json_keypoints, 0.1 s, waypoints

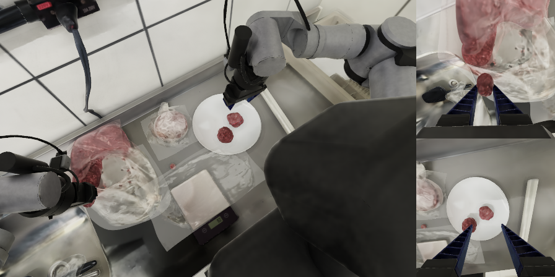R 398 -195 127, 20 -3 -98, -13 -99 0, 68. L 412 354 67, 19 -6 -98, -31 -95 0, 34. Camera 111 129 750, 35 -24 -91, -56 -83 0
{"right": {"points": [373.3, -191.6, 244.1, 403.5, -151.2, 126.7, 391.8, -238.3, 126.6]}, "left": {"points": [389.2, 361.1, 184.2, 403.2, 327.9, 66.5, 419.9, 379.6, 66.5]}}

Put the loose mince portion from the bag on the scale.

{"right": {"points": [373.3, -191.2, 244.1, 403.4, -150.4, 126.7, 392.3, -238.2, 126.7]}, "left": {"points": [379.4, 331.5, 223.9, 394.6, 298.4, 106.6, 411.2, 348.3, 106.5]}}
